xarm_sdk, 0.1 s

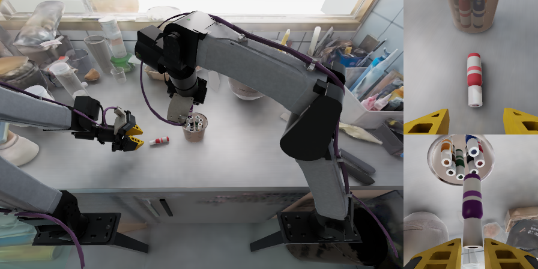R 314 27 215, 52 -4 -85, 25 96 11, 15. L 286 216 56, 24 -81 -53, -96 -28 -1, 40. Camera -87 -1 546, 62 -1 -79, -1 -100 1
right.set_servo_cartesian([314.2, 26.8, 214.6, 173.0, 30.9, 161.9])
right.set_gripper_position(135)
left.set_servo_cartesian([285.8, 216.5, 55.6, -179.2, -58.1, -74.5])
left.set_gripper_position(369)

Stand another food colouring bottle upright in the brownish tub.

right.set_servo_cartesian([315.0, 19.7, 197.9, 179.7, 32.3, 165.9])
right.set_gripper_position(0)
left.set_servo_cartesian([285.8, 216.5, 55.7, -179.2, -58.1, -74.5])
left.set_gripper_position(372)
